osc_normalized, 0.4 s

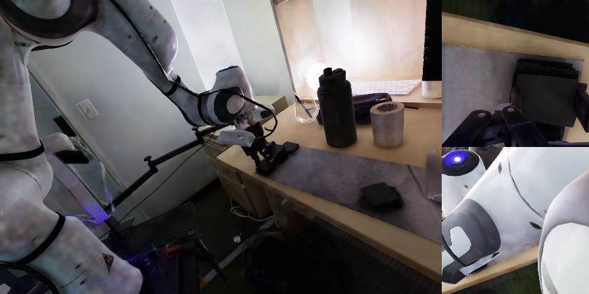R 492 266 30, 0 0 -100, -54 84 0, 51. Camera 387 -373 457, -1 91 -42, 91 -17 -38

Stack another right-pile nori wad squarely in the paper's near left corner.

[0.009, 0.004, -0.008, 0.000, -0.001, 0.004, -1.00]
